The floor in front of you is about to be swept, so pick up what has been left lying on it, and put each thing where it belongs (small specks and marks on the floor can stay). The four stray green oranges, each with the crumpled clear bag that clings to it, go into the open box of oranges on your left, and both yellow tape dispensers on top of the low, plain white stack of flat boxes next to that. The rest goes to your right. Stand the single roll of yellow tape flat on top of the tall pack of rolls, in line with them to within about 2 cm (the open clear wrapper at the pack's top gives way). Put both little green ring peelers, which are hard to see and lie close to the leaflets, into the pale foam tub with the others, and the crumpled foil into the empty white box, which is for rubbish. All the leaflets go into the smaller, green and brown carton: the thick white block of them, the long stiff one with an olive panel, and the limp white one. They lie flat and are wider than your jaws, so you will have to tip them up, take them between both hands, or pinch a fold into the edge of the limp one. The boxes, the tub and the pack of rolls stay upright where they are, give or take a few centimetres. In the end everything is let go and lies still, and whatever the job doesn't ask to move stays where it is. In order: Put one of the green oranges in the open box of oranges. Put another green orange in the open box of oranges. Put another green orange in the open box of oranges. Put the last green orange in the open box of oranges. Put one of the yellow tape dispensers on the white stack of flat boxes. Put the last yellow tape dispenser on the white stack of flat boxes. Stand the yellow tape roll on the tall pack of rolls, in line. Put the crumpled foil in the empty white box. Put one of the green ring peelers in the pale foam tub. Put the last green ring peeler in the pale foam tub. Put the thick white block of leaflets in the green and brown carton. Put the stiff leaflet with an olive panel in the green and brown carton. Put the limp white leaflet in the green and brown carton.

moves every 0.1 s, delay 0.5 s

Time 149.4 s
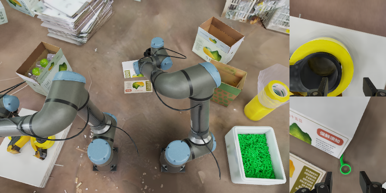C562 R514808458500600500583500556045 L310779358500600500504500600054

R501508499
R501509499
R501506499
R501504499
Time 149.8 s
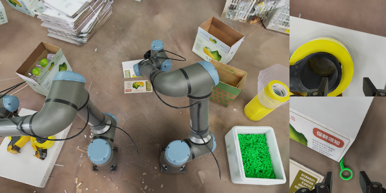C562 R515813458500600500583500556045 L310779358500600500504500600054

R501502499
hold
hold
hold
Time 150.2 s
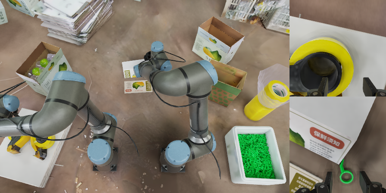C562 R515816458500600500583500556045 L310779358500600500504500600054

hold
hold
hold
R501500500500500500492
R500500500500500500492
R500500500500500500492
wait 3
